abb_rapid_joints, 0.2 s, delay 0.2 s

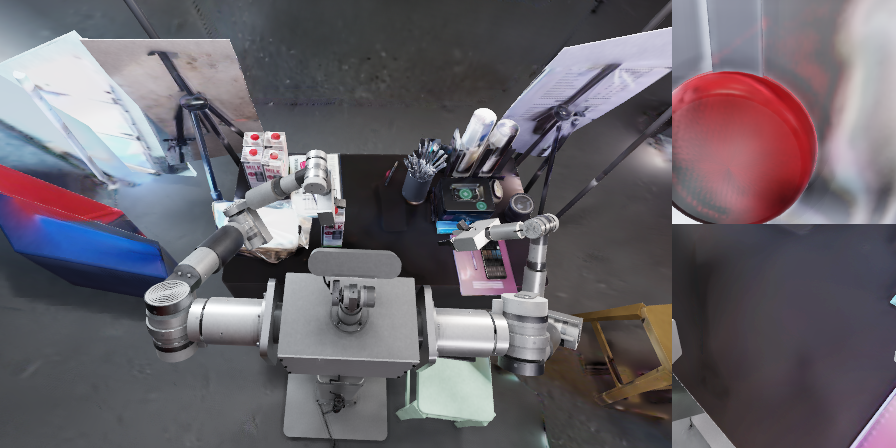R joints 119 -52 -84 -104 75 108 -14, 398 -357 144, 27 54 -79, 65 -71 -27, 80. L joints -145 -102 149 -100 -54 120 -2, 411 55 236, 1 -13 -99, -100 -6 0, 63. Camera -199 33 1310, 48 0 -88, 4 -100 2
T_ROB_R: MoveAbsJ [118.9,-51.7,-84.0,-103.9,75.2,108.3,-14.0], vmax, fine, tool0;
T_ROB_R: g_MoveTo 80.0;
T_ROB_L: MoveAbsJ [-144.8,-102.4,149.2,-99.8,-53.5,120.4,-2.4], vmax, fine, tool0;
T_ROB_L: g_MoveTo 63.2;

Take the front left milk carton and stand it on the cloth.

T_ROB_R: MoveAbsJ [115.9,-60.4,-84.8,-99.2,82.6,99.1,-32.9], vmax, fine, tool0;
T_ROB_L: g_MoveTo 53.5;
